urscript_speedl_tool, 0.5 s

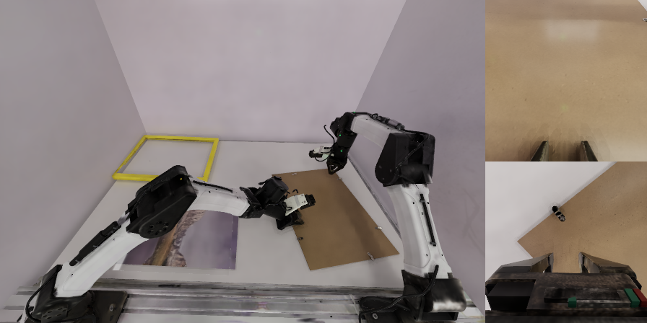R 404 541 576, 1 100 1, -46 1 -89, 29. L 213 575 352, 82 56 5, 6 1 -100, 26. Camera 590, 1 66 76, 100 -1 0

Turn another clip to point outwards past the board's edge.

speedl(in_tool([-0.126, 0.075, 0.004, 0.00, -0.02, 1.61]), a=5) # right
rq_move(170) # right
speedl(in_tool([0.000, 0.000, 0.000, 0.00, 0.00, 0.00]), a=5) # left
rq_move(184) # left
